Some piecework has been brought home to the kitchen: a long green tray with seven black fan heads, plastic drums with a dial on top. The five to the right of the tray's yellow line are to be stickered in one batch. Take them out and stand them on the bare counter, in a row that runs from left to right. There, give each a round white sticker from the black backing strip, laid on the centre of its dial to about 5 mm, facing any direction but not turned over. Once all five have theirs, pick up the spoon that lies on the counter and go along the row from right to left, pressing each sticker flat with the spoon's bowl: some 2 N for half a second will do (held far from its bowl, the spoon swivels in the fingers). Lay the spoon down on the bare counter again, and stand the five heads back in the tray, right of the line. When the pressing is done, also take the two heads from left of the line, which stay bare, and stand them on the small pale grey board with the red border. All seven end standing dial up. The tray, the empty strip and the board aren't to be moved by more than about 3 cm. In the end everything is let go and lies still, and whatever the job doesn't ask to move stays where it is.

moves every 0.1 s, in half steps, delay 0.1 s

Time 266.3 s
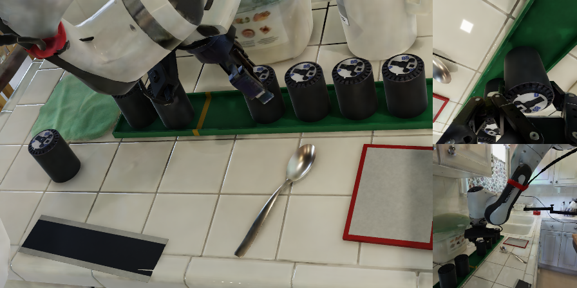C545 R472665433533594510472499596061e443534332

hold
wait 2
R500502497498500499528
R500500497498500499528
R500456497500500500528
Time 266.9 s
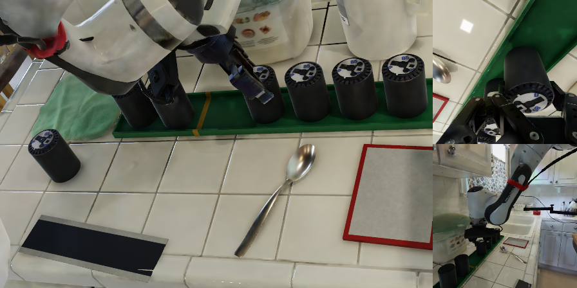C545 R472666433533594510472500596064e443533332

R501408498500500500520
R466400494498500499512
R434406484
R395432472
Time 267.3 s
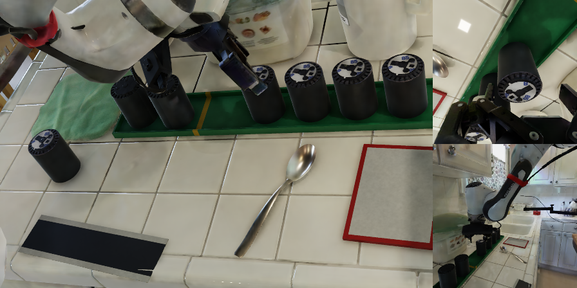C545 R469659435532594512471498596088e442531330

R369460464
R360476462497504498500
R364482463497506498500
R370480468498508496500
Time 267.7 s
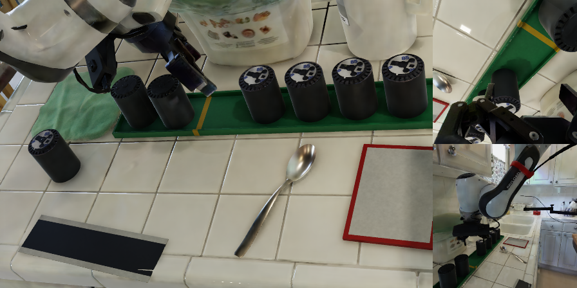C545 R448655433531594511469499595088e436528327

R375478472498508496500
R377478476499508494500
R376480480499506494500
R375484482499506494500
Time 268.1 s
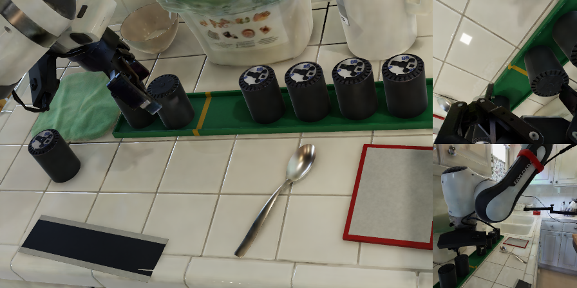C545 R427654429530595510469500595088e428529324

R374488486499506494500
R373492488502508494500
R373492490502508494500
R373492490502508494500
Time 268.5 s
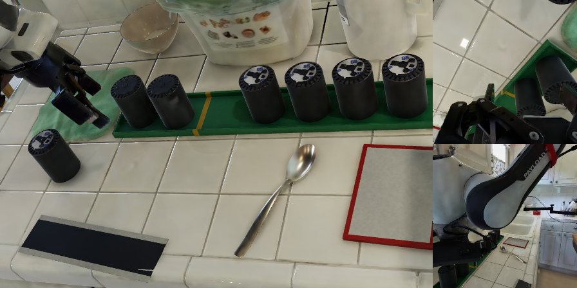C545 R405653427530595510469500595088e421532322

R372492492501508493500
R374502493501506493500
R371510496502506494500
R413510501502506494500
